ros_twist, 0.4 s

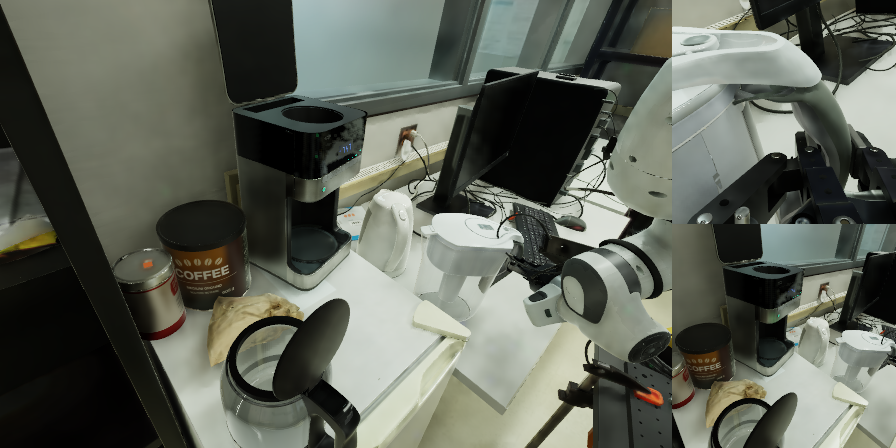R 415 -276 36, 63 -73 -27, -77 -60 -20, 23. Camera 430 520 523, 46 -70 -55, -80 -59 8

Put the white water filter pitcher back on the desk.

twist: {linear: {x: -0.001, y: -0.001, z: -0.002}, angular: {x: 0.00, y: 0.00, z: 0.00}}
gripper: {position: 0.040}
